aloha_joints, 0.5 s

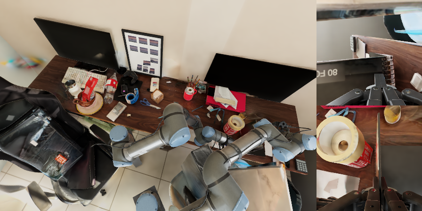R joints -87 -144 -38 -86 120 -52, 843 -190 183, 1 49 -87, 81 -51 -28, 4. L joints -104 -144 -92 28 65 101, 745 -208 87, 68 -60 -41, -31 27 -91, 0. Camera 77 -209 1194, 22 45 -86, 90 -45 0
[-1.813, -2.507, -1.600, 0.492, 1.128, 1.758, 0.00, -1.527, -2.511, -0.667, -1.496, 2.089, -0.908, 0.05]

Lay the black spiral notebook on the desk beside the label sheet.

[-1.700, -2.181, -1.776, 0.190, 1.197, 1.608, 0.00, -1.527, -2.511, -0.667, -1.496, 2.089, -0.908, 0.00]
